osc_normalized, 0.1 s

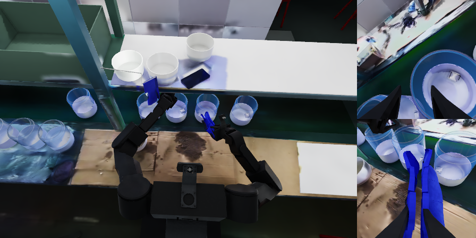R 428 -137 264, 64 53 -56, 54 -83 -17, 15. L 656 118 245, 81 -13 -57, -41 -82 -40, 41. Camera -146 40 1254, 53 2 -85, 5 -100 2

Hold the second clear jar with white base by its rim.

[-0.003, -0.028, 0.016, -0.001, 0.008, -0.056, 1.00, 0.037, 0.008, -0.001, 0.011, -0.012, 0.042, 0.15]
